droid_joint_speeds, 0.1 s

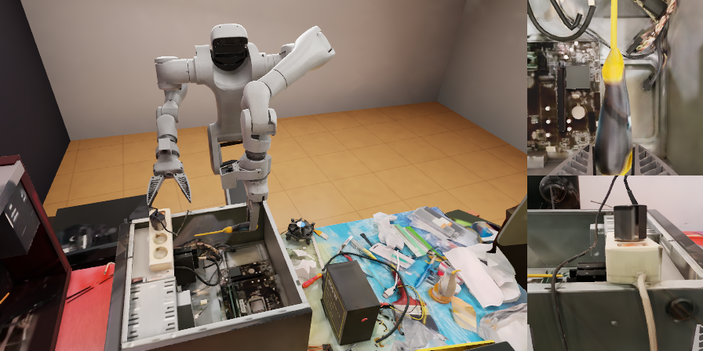R joints -144 4 9 -167 5 -23 6, 216 -263 184, 94 -1 -35, -1 -100 0, 119. L joints -50 7 123 -83 -73 53 -48, 360 -18 176, -1 -6 -100, -100 -2 1, 29. Base. Camera 1148 -144 896, -81 17 -56, 20 98 0

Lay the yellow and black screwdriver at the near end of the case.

[0.00, 0.00, 0.00, 0.00, 0.00, 0.00, 0.00, 0.01, 0.40, 0.06, -0.11, 0.03, 0.16, 0.05, 0.12, 1.00, 0.000, 0.000, 0.00]
